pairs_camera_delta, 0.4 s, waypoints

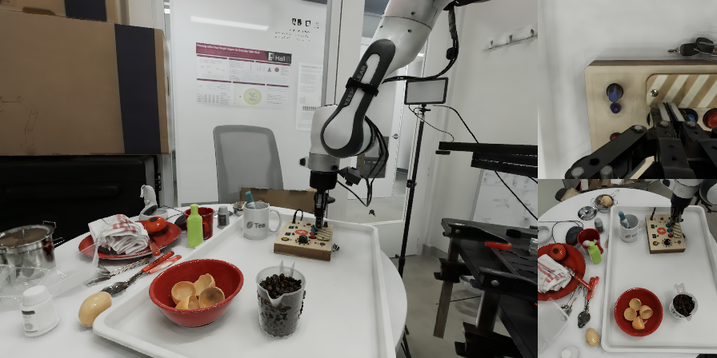R 150 137 777, -3 98 18, -29 17 -94, 0. Camera 336, 2 -98 -19

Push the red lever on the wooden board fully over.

position x=-2 y=-47 z=-14 rotation rx=+0.2 ry=+0.6 rz=-0.2
